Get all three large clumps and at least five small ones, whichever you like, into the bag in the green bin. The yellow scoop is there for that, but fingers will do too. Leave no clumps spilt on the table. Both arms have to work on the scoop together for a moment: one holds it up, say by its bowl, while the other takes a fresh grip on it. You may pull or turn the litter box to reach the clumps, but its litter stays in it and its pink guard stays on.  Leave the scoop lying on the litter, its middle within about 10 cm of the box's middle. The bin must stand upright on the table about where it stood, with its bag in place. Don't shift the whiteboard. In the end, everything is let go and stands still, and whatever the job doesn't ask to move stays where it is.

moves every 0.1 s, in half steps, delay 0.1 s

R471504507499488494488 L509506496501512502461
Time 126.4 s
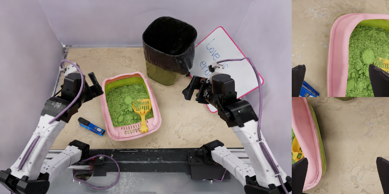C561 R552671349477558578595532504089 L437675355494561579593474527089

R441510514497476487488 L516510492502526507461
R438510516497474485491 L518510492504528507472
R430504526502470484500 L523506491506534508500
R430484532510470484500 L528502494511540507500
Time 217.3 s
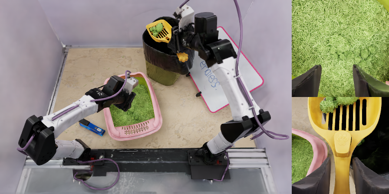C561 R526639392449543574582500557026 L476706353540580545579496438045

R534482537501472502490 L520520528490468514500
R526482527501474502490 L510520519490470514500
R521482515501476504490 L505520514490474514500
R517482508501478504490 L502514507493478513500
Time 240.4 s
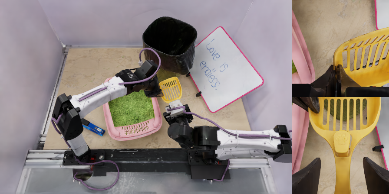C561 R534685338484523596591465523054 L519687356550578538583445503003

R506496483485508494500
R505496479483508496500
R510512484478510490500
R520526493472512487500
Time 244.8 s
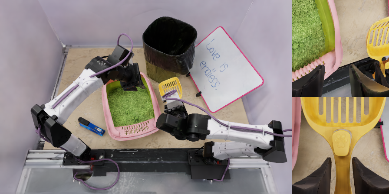C561 R535686337498547588591464521025 L491673357545582536588452499035

L392528494517498541500
L404532497513498538500
R468500503496492501490 L406526498514496536500
R439500504489486502490 L411522503516496537500
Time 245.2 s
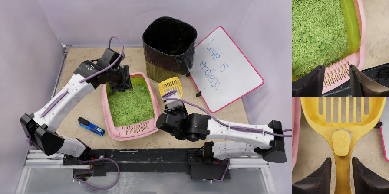C561 R535686338498547588591464521025 L479673356534583544593464495035

R412500505483478502490 L409526503516496537500
R390500502478474505490 L407524502518496537500
R383500500475470508490 L406520504518494537500
R385502499473470508490 L408518506520494536500
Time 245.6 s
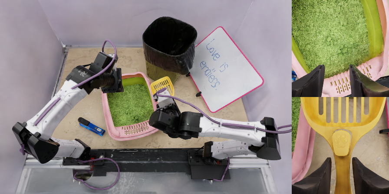C561 R525686339492550586589464529025 L467675355523582552597477493035

R386508501471470507490 L411516511523494534500
R385512501467470508490 L411516511523494534500
R387516499467472508490 L412514514523494534500
R392530505460474511490 L437510513516496527500
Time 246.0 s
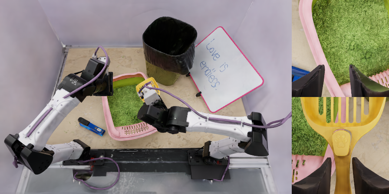C561 R512686340484558580585467540025 L457676355513579560599489492035

R400544506454478511490 L460510513507496520500
R424540506458484510490 L480508514503496513500
R437548505454490511490 L487512511500496510500
R443554505452494513490 L489514510498496510500
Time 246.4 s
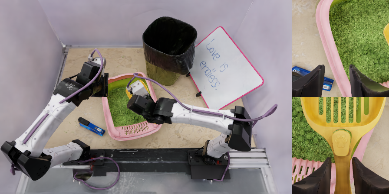C561 R500693343479571567583477551025 L451676356507575566600498492035

R457560508447504514490 L490514508496496507500
R471568507444514511490 L490514506496496507500
R483562494444522509490 L493512504497496505500
R489550487447528508490 L496508501
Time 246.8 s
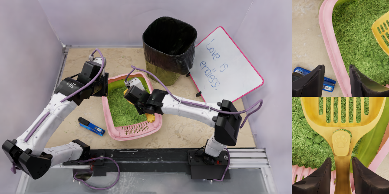C561 R496702347480582554586488550025 L450676357504575566600501493035

R488550481459522507490 L498504500
R491556477469514507490
R493554478478506505490
R495554480482502506490
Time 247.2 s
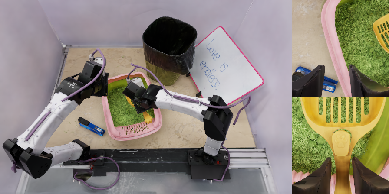C561 R495708347484588544591495542025 L449677357503576565600502494035

R491546486486502507490
R489538487488502507490
R488526489488502507490
R488520491488500507490
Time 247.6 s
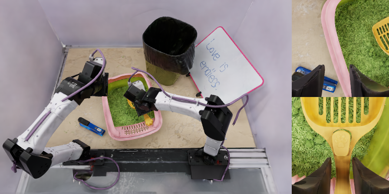C561 R496713346485589543591496542025 L449677357503576565600502494035

R490518489488500505490
R493520488486500505490
R493520488486500505523
R495518488489500503523
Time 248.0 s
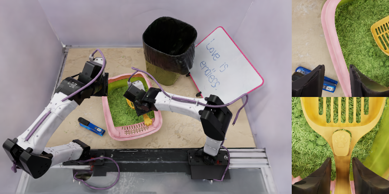C561 R495713346483589542591497542025 L449677357503576565600502494035

R498512491491500502520
R498506493
R499502498
hold
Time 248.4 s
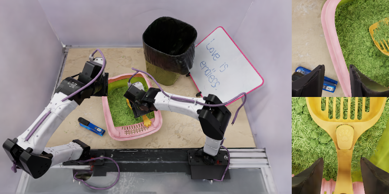C561 R494715345482590539591500542046 L449677357503576565600502494035

hold
R502474499
R505448497
R509420490
R512394486
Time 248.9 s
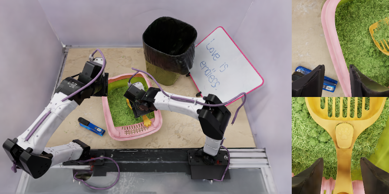C561 R494714344483591537591500541046 L449677357503576565600502494035

R517388481
R519408480
R527420476
R533434473
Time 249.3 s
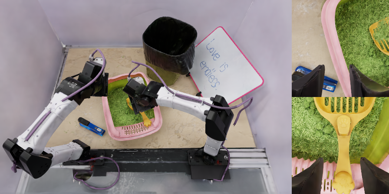C561 R495703344482591538591501541046 L449677357502576565600502494035

R533438473
R528436476
R521438480505498503500
R517442481505498503500
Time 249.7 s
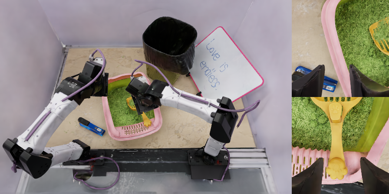C561 R499699341484592536592500540046 L449677357502576565600502494035

R514448483505498503500
R513448482505498503500
R513448482505498503500
R513448482505498503500
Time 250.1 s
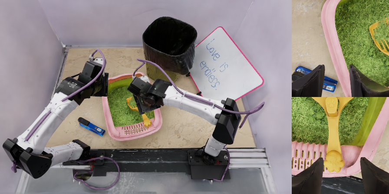C561 R501697340484592536592500539046 L449677357502576565600502494035

R508452485507496504500
R505458487507496504500
R503462488507496504500
R502464490505496503500
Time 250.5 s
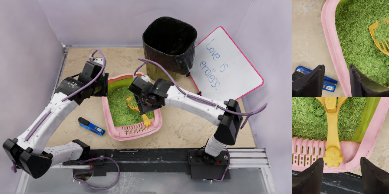C561 R502695339484592536592500540046 L449677357502576565600502494035

R504464493505498503500
R504464493505498503500
R501468494507498504500
R503478497506498501500
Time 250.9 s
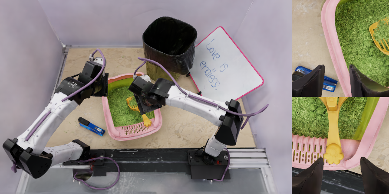C561 R502692338483591537592501540046 L449677357503576565600502494035

R504492499
R503502503
R501506504
R499506504
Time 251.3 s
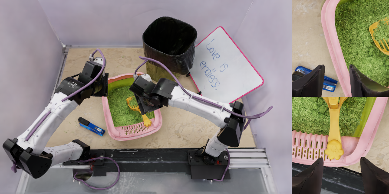C561 R503690338482591538591501541046 L449677357503576565600502494035

R497506503
R498506501
R498506501
R498506501
R498506501
R498506501
R498504501
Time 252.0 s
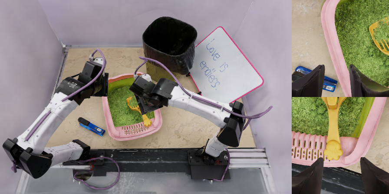C561 R503690338483591539591500541046 L449677357503576565600502494035

hold
hold
hold
hold
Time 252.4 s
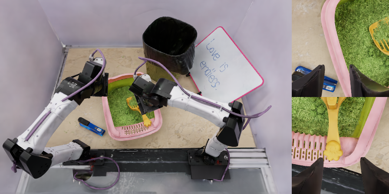C561 R503690338483591538591500541046 L449677357503576565600502494035

hold
hold
hold
hold
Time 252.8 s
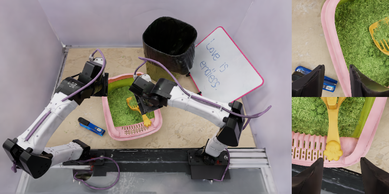C561 R503690338483591538591500541046 L449677357503576565600502494035

hold
hold
hold
hold
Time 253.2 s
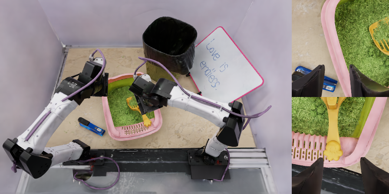C561 R503690338483591538591500541046 L449677357503576565600502494035

hold
hold
hold
hold
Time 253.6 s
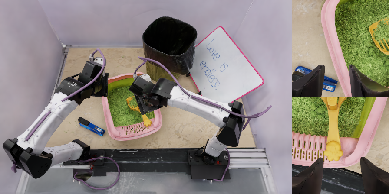C561 R503690338483591539591500541046 L449677357503576565600502494035

done
